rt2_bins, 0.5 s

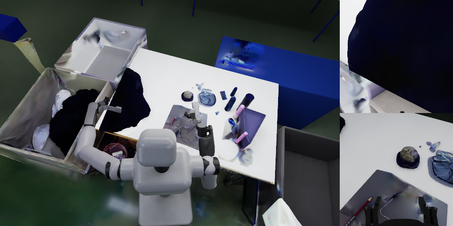R 466 -219 169, 80 13 -59, 14 -99 -2, 70. L 636 434 95, 71 -7 -70, -66 27 -70, 0. Camera -184 -16 1363, 48 -3 -88, -4 -100 2

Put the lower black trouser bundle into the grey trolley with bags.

0 128 128 128 128 128 128 0 133 148 98 148 124 114 253
